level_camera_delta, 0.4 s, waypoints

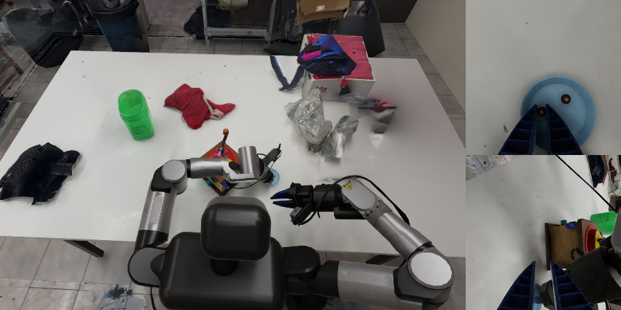R 154 894 394, -78 59 21, -44 -76 48, 18. L 149 1032 580, 35 86 36, 71 0 -70, 10. Camera 1051, 0 83 55, 100 0 0

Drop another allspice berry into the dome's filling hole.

R500500500500500500499 L496470496499500501490
